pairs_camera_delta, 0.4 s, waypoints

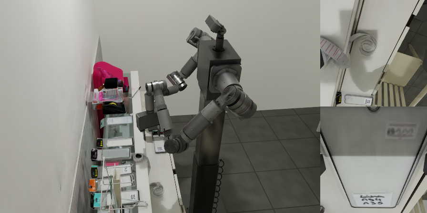R -9 223 2118, 3 97 26, 99 -6 10, 79. L -47 165 1698, 4 87 49, 90 -24 36, 80. Camera 1407, 0 -83 -56

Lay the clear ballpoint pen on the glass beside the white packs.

R: position x=+0 y=+0 z=+0 rotation rx=-0.5 ry=+0.3 rz=+0.0 grip=+1 | L: position x=+1 y=+0 z=+1 rotation rx=+0.2 ry=+0.1 rz=-0.1 grip=+1
